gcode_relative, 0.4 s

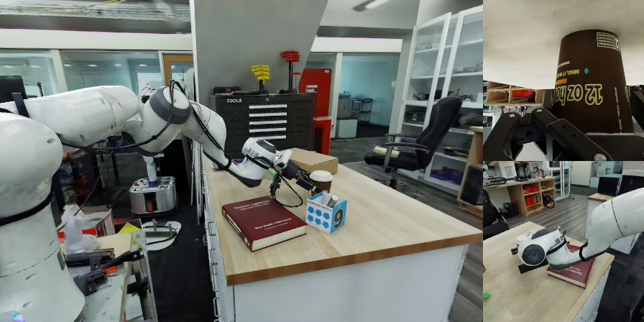R 847 231 62, 71 -50 -50, 57 82 0, 80. Camera 238 -474 439, 35 89 -28, 93 -37 -2

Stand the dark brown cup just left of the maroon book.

G91 G1 X-2.1 Y-3.5 Z12.0 A0.0 B0.0 C0.0 S80.2
